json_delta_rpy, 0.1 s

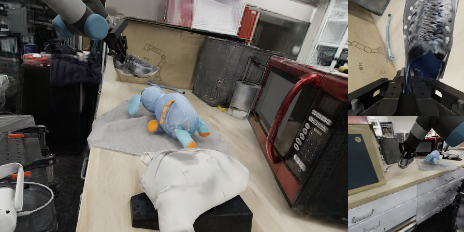R 446 454 155, 59 33 -74, -44 -64 -63, 6. Camera 379 -552 297, 31 88 -36, 95 -26 18

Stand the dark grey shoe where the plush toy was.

{"arm": {"position": {"x": 11.4, "y": -10.3, "z": -11.1}, "rotation": {"roll": -3.4, "pitch": 3.1, "yaw": 4.5}, "grip": 0.00}}
